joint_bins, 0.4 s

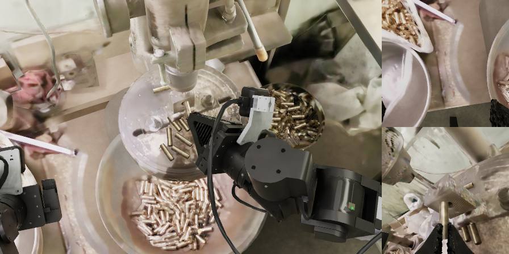R joints 62 93 110 -34 32 55, 297 52 447, 85 46 -25, 17 -69 -70, 7. L joints 12 77 100 -84 5 11, 276 358 312, 48 2 -88, 0 -100 -2, 94. Camera 13 120 1042, 42 -9 -90, -21 -98 0

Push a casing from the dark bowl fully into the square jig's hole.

126 130 133 123 124 130 0 128 128 128 128 128 128 255
